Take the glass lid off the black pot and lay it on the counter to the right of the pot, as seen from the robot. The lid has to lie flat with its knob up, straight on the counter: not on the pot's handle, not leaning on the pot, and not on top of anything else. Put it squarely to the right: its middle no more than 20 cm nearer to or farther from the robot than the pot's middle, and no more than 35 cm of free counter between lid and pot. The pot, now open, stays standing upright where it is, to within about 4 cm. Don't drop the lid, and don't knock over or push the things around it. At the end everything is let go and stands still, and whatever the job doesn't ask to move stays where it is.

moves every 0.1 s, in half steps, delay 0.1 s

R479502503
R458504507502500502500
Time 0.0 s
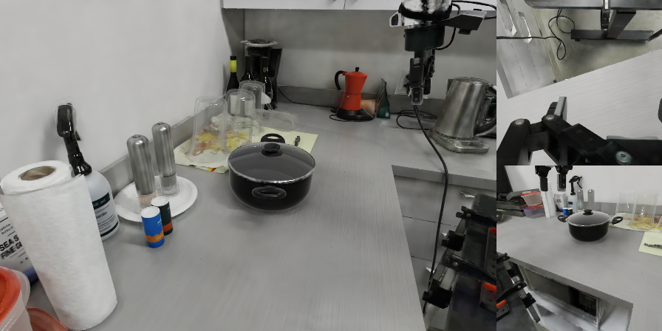C528 R601548419521597491438506422088e657438337

R427506512501500504500
R404508516503502507500
R406508519503502507500
R401510520503502507500
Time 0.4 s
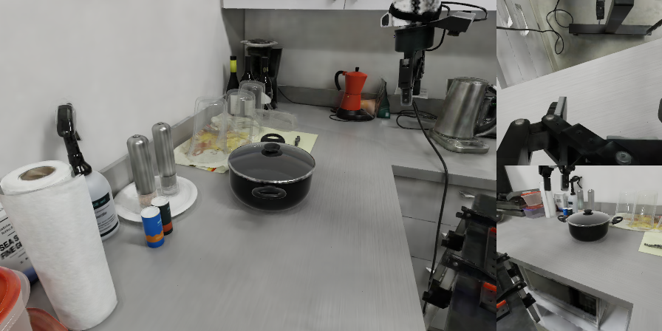C528 R594548419519598493439506421088e654438340

R399510522501504506500
R395510523501504506500
R390512524501504506500
R388514526503504507500
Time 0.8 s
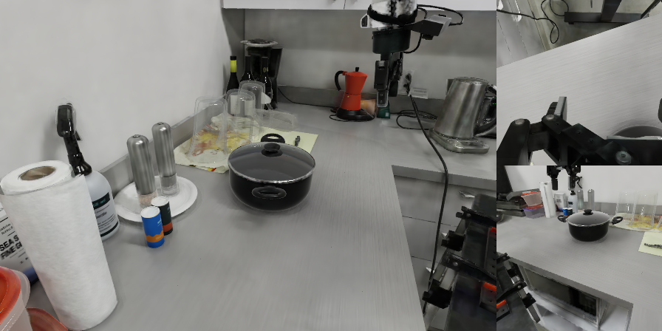C528 R581550421516598494439505421088e647439345

R390514524503504507500
R389516524503502509500
R389516524501502508500
R391516522501504508500
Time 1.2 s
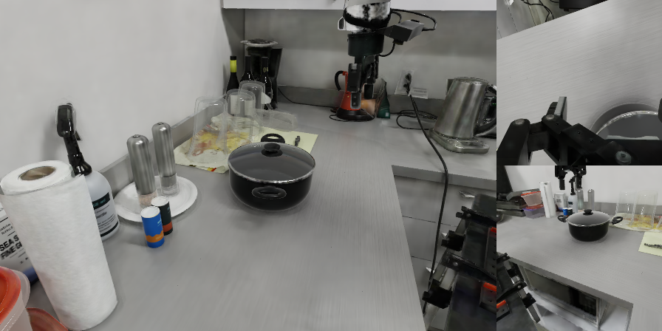C528 R567552423513599496439505421088e640441351

R390518524501504508500
R389520524503504509500
R391520522503504507500
R389524522503504507500
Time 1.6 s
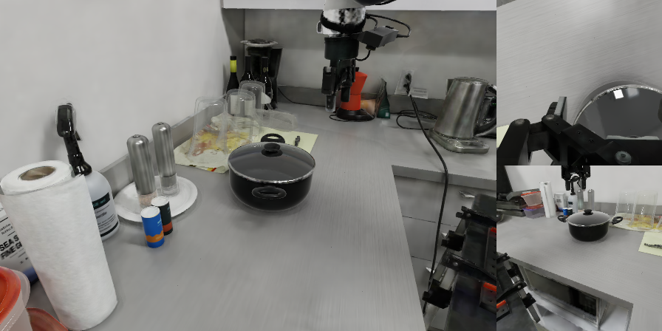C528 R553555426510599497438503421088e632443357

R389526522501504508500
R391528522501502508500
R392532525501502508500
R392536525503504509500
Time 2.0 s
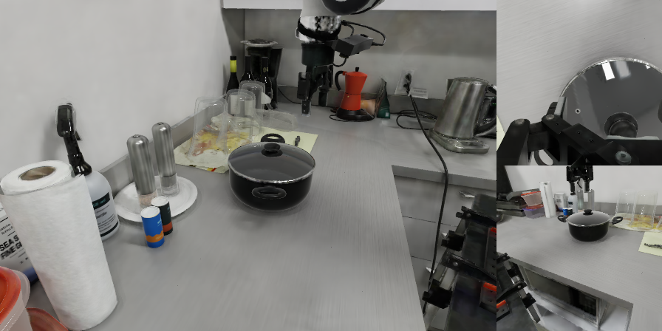C528 R539559428507600498438502421088e624448362

R395536521503504509500
R420526517501504506500
R431524515501504506500
R441522514501504506500
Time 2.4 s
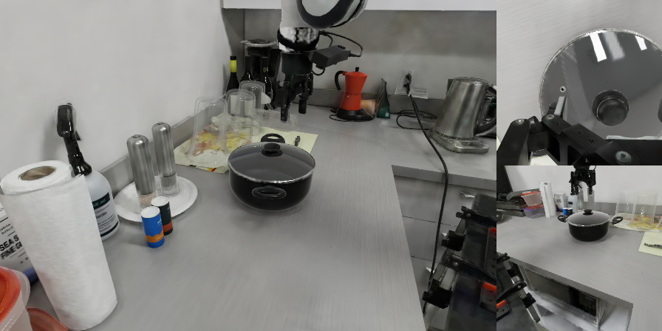C528 R528564430504600499438502421088e616453366

R443520513501504506500
R447520511
R454516509
R460514508
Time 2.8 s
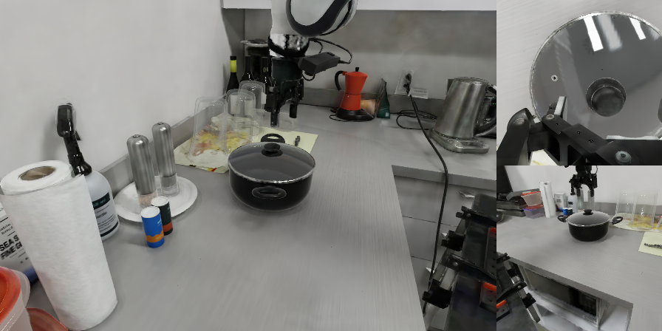C528 R522568431503600499438501422088e612456369

R464512508
R468512507501502504500
R468512507
R471512505
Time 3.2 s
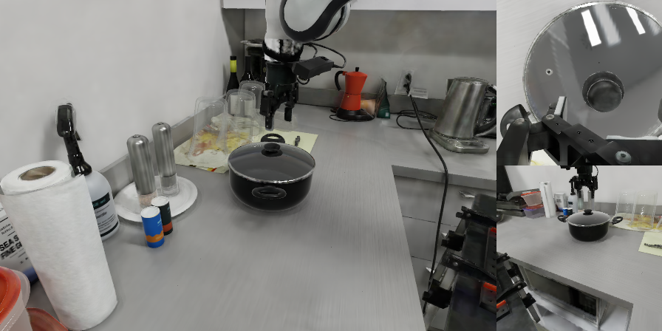C528 R519570431502600499438501422088e610458370

R473510506
R477504504
R481500505
R483498505
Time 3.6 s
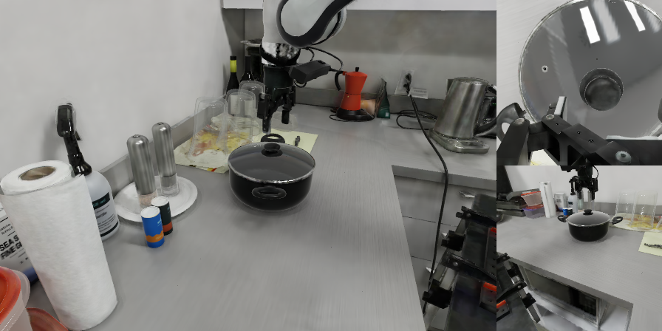C528 R518572432502600499438501421088e608460370

R483496503
R485496504
R488498502
R489500502
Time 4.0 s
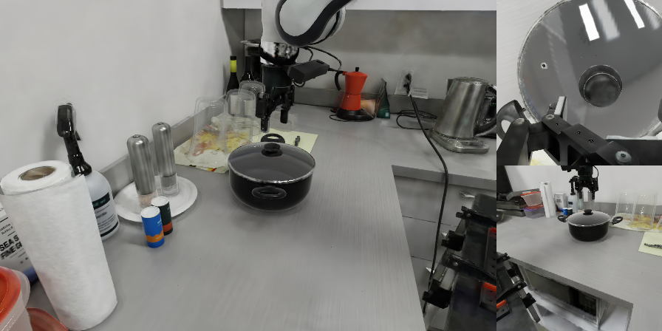C528 R516572432501600500438501422088e608460371

R494502501
hold
hold
hold
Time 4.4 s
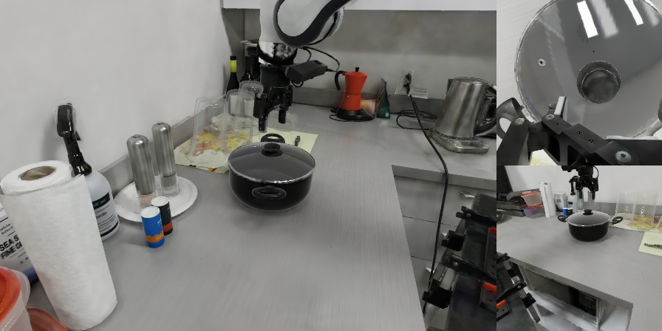C528 R515572432501600500437500422088e607461371

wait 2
R503512507
R502526512
R502548514
R502568514
R504568513
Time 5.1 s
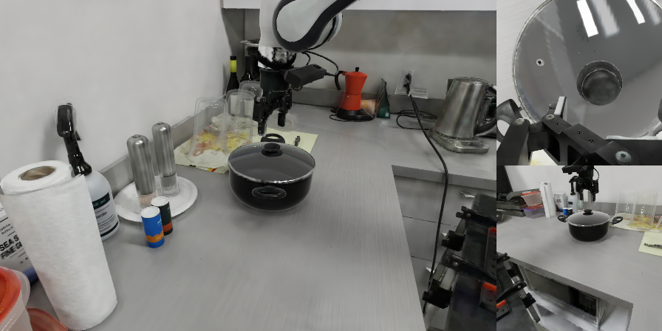C528 R515575433501600500437500422088e606462372

R504560511
R505542509
R505526509
R505512509
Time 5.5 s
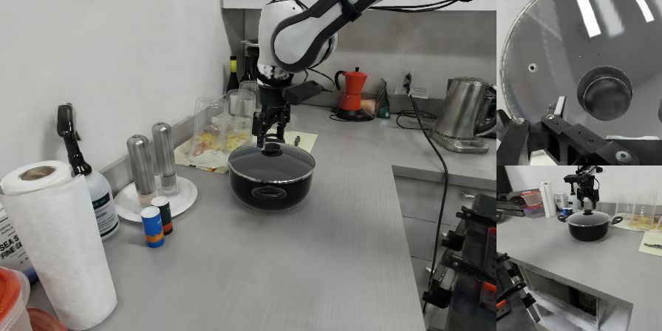C528 R515584433501600500437500422088e604466374

R505506509
R505502507502500502460
R505502507500500500460
R507502507500500500460
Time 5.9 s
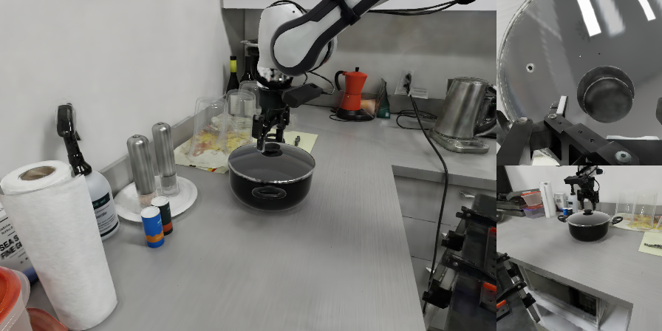C528 R514586433500600500437500422080e603466374

R507502505500500500460
R507502505500500500460
R507502505500500500460
R506502503500498500460
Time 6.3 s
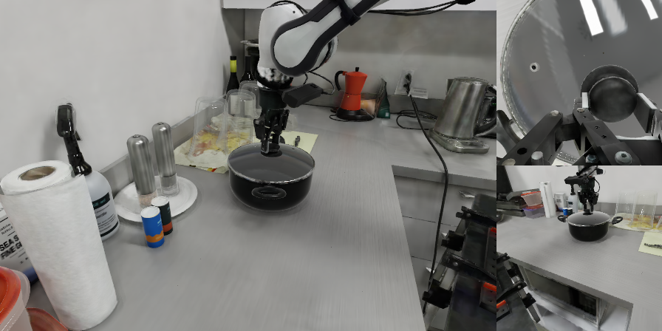C528 R515586434500600500437500423047e603466374

R504502501500498500460
R504502501500498500460
R504502501500498500460
R504502501
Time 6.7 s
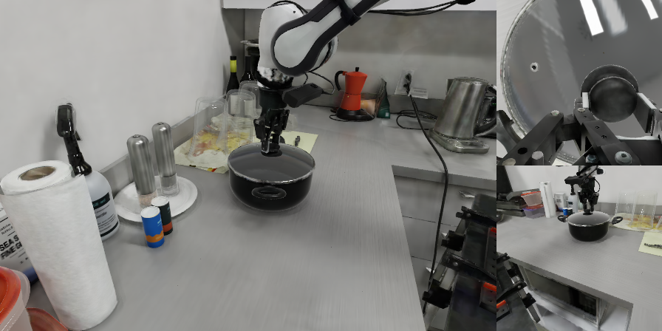C528 R515586434500600500437500423047e603466374

R504502501
R504502501
R504502501
R504486501
R504470501
R504436499
R504402499
R503402496
R501412494
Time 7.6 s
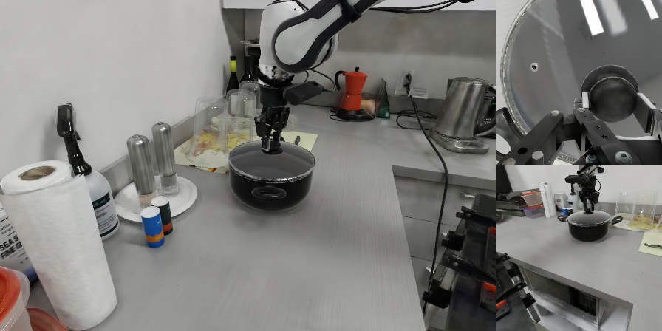C528 R515583435500600500437500423047e604465374

R501434492
R502454490
R502464490
R502464490
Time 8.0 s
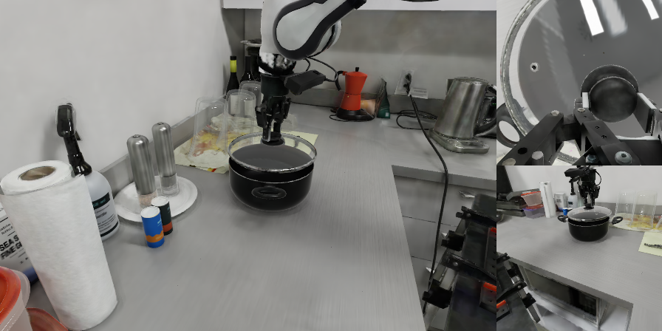C528 R515578435500600501437500422047e606463373

R499466492
R499470494
R498482498
R498494500
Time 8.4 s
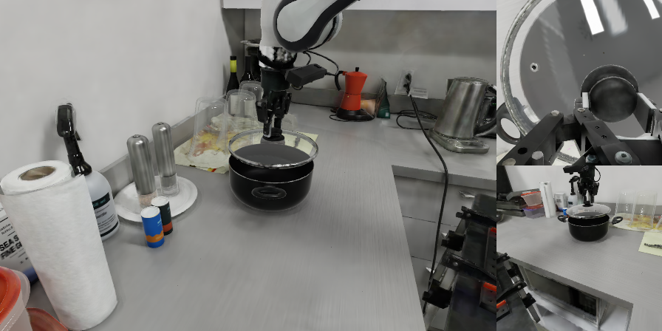C528 R515573434500600500437500422047e607462372

R500504500
R500508502
R498508502
R518506513
R538502525
R562500539
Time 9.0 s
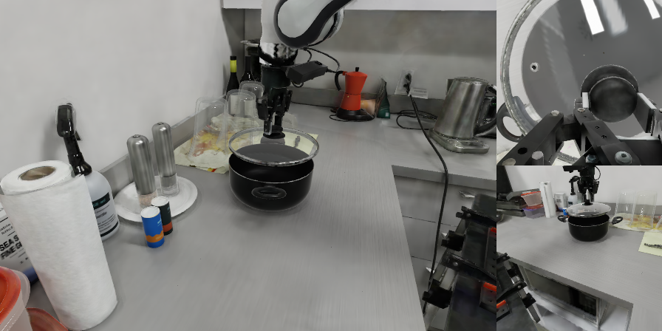C528 R516572435500600500437500422047e608461372

R582496546
R584490544
R586486543
R584486540
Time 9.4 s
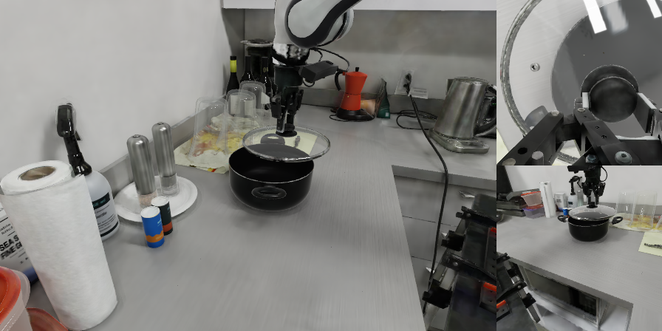C528 R526573442502600499437500422047e611460374

R587488539
R564490527
R566492527
R568492532
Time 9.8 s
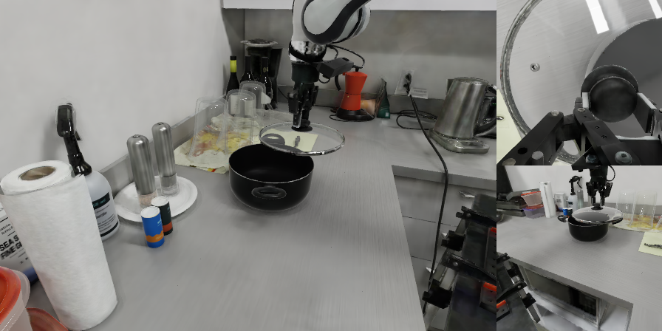C528 R538572448502600498437500422047e616457374

R579492538
R564492531
R567492534
R569492534
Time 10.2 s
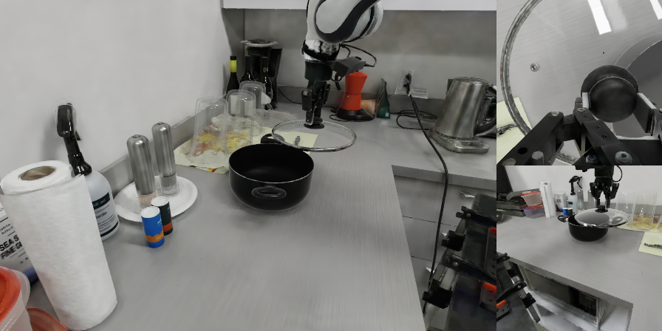C528 R548572454502600498437500422047e620455375

R577492539
R562492531
R565492533
R567492536
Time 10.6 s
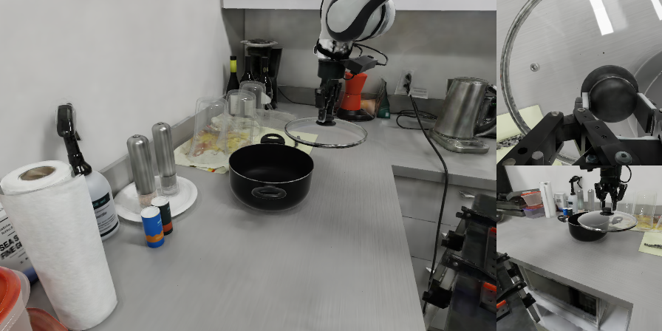C528 R558572459502600498437499422047e623454376

R565492533
R571500538
R572506540
R563524535
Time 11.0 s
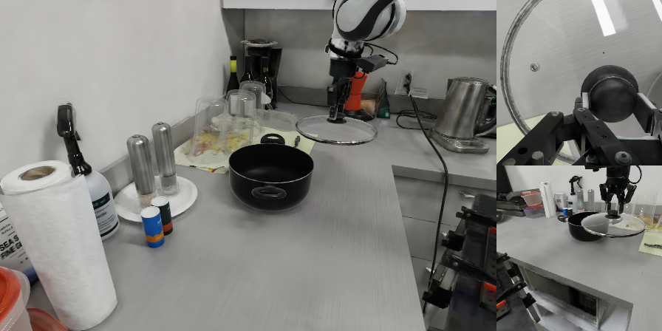C528 R568572465502600498437499422047e626454377

R554540529
R535564520
R520586515
R508584513
